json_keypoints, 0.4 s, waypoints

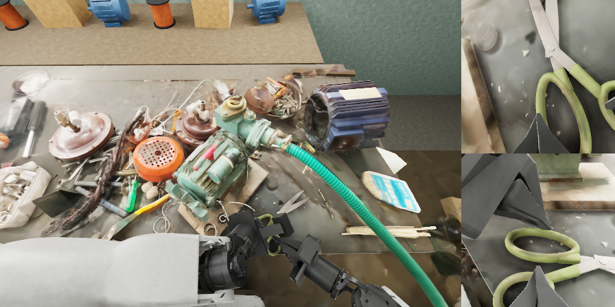R 372 -220 24, 59 71 -39, 77 -64 0, 0. L 418 -170 24, 50 -37 -78, -85 -40 -35, 0. Camera 321 -110 556, 50 2 -87, 1 -100 -1
{"right": {"points": [301.4, -304.6, 71.4, 364.1, -213.3, 24.1, 379.5, -226.1, 24.2]}, "left": {"points": [357.5, -125.3, 117.9, 409.1, -173.9, 20.6, 426.1, -166.0, 27.6]}}

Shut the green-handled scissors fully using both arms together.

{"right": {"points": [310.0, -295.2, 63.3, 374.4, -203.7, 18.7, 389.7, -216.6, 18.8]}, "left": {"points": [356.9, -125.2, 116.7, 407.8, -173.2, 18.6, 424.8, -165.4, 25.7]}}
